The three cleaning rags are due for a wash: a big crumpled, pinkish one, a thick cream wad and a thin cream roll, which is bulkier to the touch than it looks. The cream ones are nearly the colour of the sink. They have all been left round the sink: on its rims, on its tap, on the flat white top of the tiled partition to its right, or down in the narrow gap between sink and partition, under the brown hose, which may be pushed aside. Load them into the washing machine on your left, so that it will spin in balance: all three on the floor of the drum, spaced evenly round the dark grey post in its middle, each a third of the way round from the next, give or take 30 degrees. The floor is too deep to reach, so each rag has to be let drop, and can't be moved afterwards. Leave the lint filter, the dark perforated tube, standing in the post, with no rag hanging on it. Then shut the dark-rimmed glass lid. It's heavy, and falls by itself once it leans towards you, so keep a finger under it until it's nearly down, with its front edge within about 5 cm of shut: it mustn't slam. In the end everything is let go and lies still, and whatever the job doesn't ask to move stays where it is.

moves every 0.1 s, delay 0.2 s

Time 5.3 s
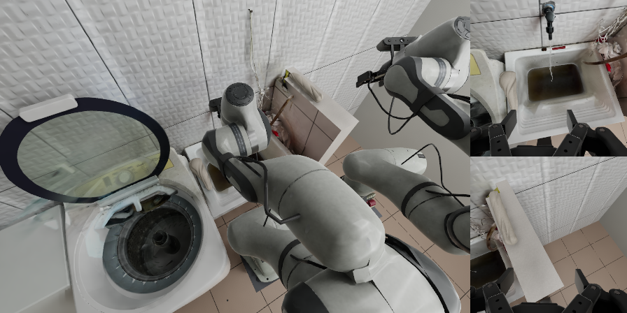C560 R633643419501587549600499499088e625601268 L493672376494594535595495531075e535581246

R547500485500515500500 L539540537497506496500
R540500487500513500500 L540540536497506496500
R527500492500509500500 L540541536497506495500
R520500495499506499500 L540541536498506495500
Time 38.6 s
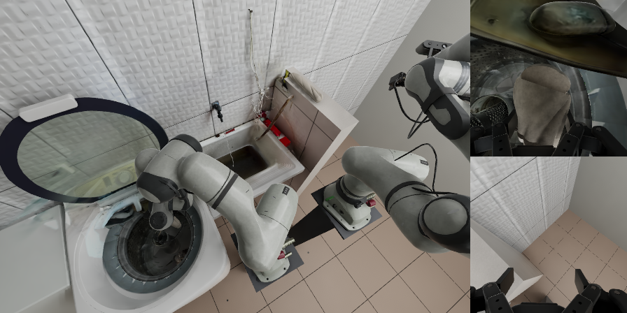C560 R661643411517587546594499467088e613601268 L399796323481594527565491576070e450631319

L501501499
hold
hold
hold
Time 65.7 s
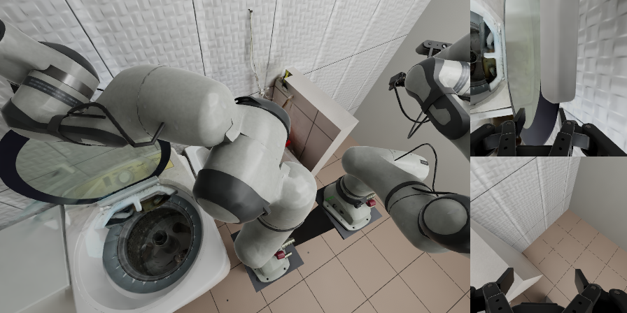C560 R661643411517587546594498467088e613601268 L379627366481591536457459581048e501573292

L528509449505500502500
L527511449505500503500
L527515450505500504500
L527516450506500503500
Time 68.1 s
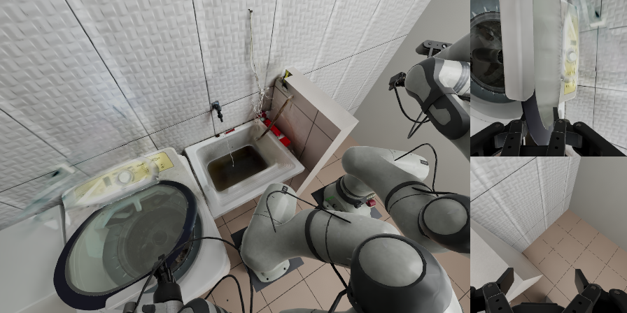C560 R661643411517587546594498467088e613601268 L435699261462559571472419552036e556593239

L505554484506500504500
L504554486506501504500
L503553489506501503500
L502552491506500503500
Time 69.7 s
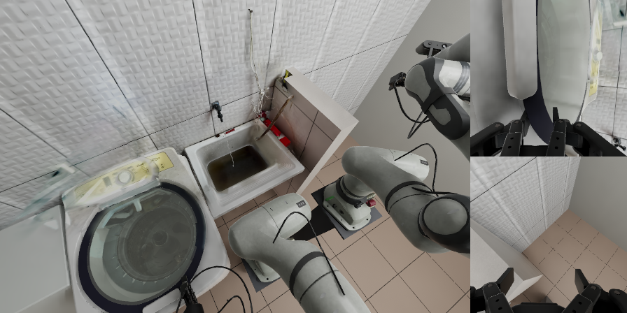C560 R661643411517587546594498467088e613601268 L441752247459548577477412543036e543628209

L500500500500500500500
L494499511506500503500
L494496511504500502500
L494493512
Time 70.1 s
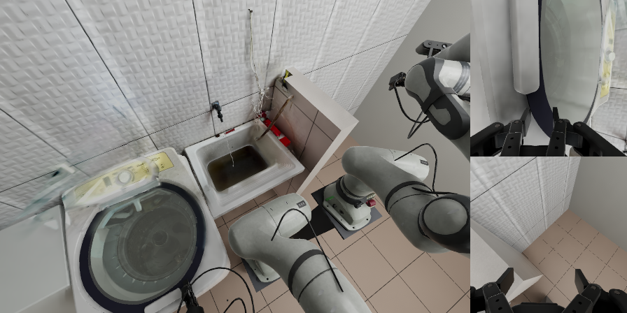C560 R661643411517587546594498467088e613601268 L443755245459553575475415547036e542626209

L494493512
L494492511503501501500
L494492511503501502500
L494492511503501502500
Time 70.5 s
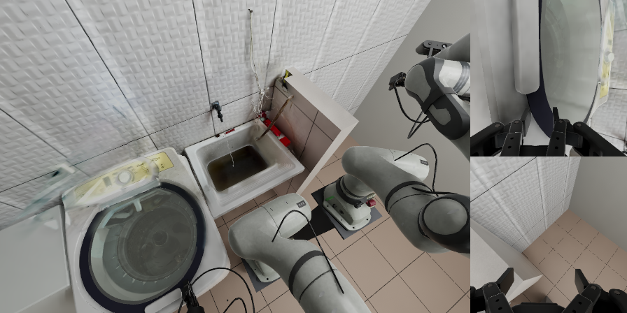C560 R661643411517587546594498467088e613601268 L443756245459553574475415547036e542627209

L497488504503501501500
L501485498503501501500
L505481490503501501500
L508481484
L510478481501500501524
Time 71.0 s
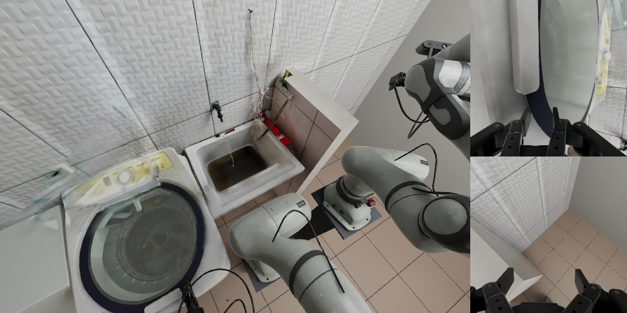C560 R661643411517587546594498467088e613601268 L443752243459551576476414545035e544626210

L511478481500500500524
L511473481500500500521
L512472481500500499513
L508478487
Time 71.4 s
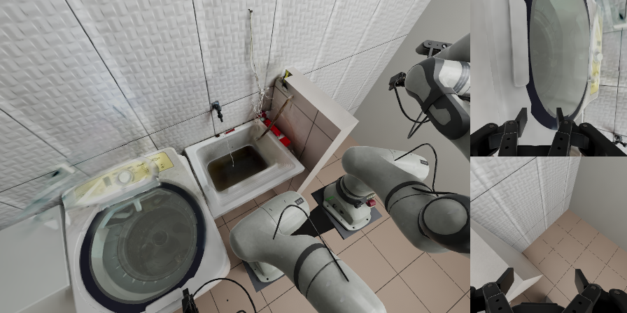C560 R661643411517587546594498467088e613601268 L447742234459550576477414545056e548620214

L505485491
L502494497
hold
hold
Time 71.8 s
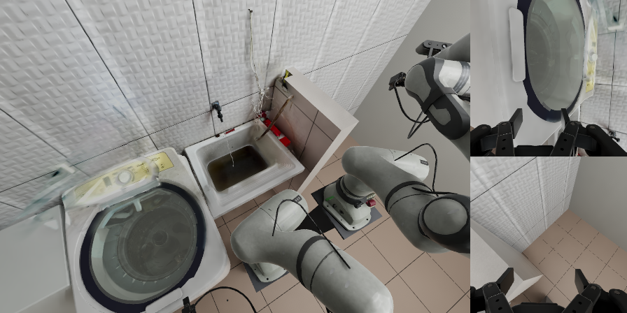C560 R661643411517587546594498467088e613601268 L450736230459550576477414545060e550615217

hold
hold
hold
hold
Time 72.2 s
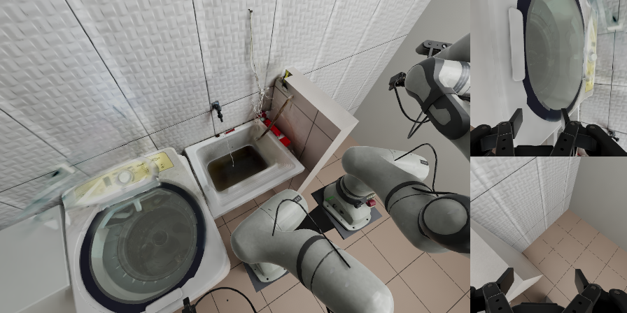C560 R661643411517587546594498467088e613601268 L450736230459550576477414545060e550614217

hold
hold
hold
hold
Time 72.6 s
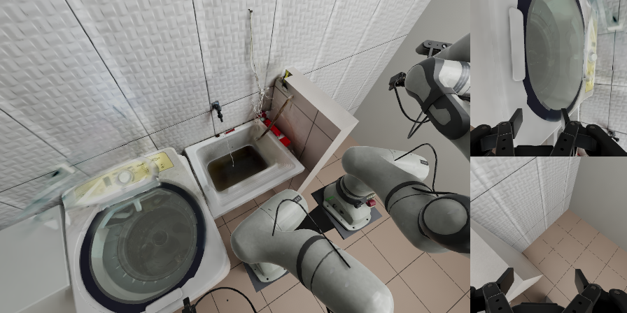C560 R661643411517587546594498467088e613601268 L450736230459550576477414545060e550614217

hold
hold
hold
hold
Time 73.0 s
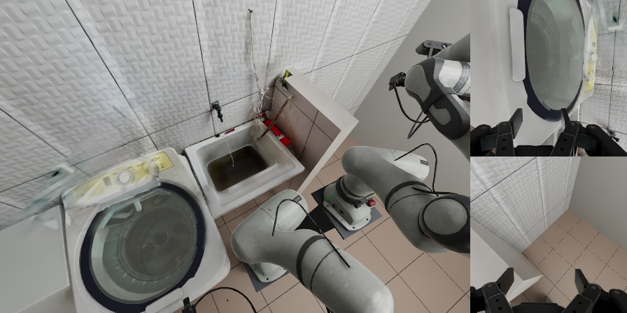C560 R661643411517587546594498467088e613601268 L450736230459550576477414545060e550614217

done
